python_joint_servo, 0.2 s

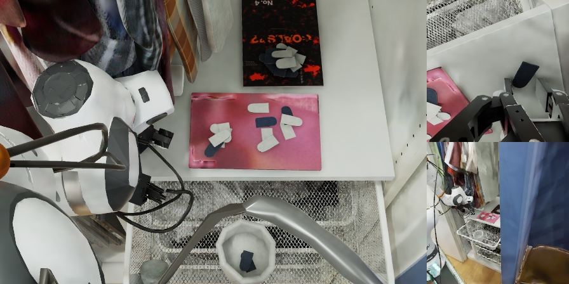R joints 71 39 -33 -125 26 172 26, 519 320 14, 34 -2 -94, 7 100 0, 34. Camera 149 61 869, 41 15 -90, 31 -95 -2
arm.servo_j([1.248, 0.688, -0.572, -2.185, 0.462, 2.994, 0.453])
arm.gripper.move(0.034)

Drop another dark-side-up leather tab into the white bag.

arm.servo_j([1.248, 0.694, -0.569, -2.186, 0.464, 2.993, 0.456])
